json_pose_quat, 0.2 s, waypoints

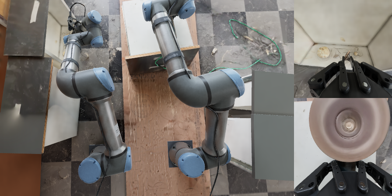R 838 -193 258, 4 1 -100, 12 -99 0, 57. L 836 470 88, -3 76 -65, 100 4 0, 22. Camera 263 -23 1095, 11 -3 -99, -4 -100 2
{"right": {"position": [0.838, -0.193, 0.258], "rotation": [0.002, -0.998, -0.061, -0.018], "gripper": 0.057}, "left": {"position": [0.836, 0.470, 0.088], "rotation": [0.301, -0.629, -0.655, -0.292], "gripper": 0.022}}

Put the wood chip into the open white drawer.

{"right": {"position": [0.839, -0.193, 0.253], "rotation": [0.002, -0.998, -0.061, -0.017], "gripper": 0.017}, "left": {"position": [0.838, 0.498, 0.055], "rotation": [0.304, -0.631, -0.651, -0.292], "gripper": 0.000}}
